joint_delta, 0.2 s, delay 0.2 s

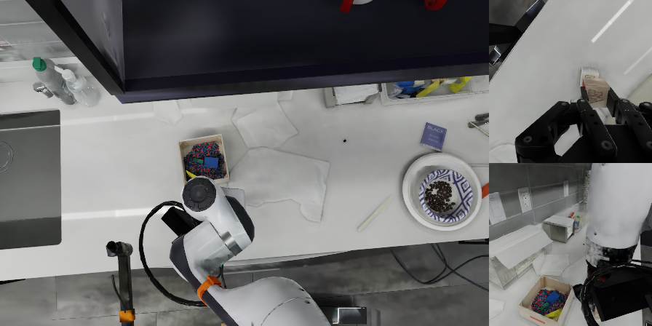R joints 16 6 20 -129 -3 132 80, 423 305 88, -3 -3 -100, 67 74 -5, 29. Camera 346 223 1296, 18 1 -98, 4 -100 0

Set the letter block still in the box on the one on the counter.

R500518496458492583552471
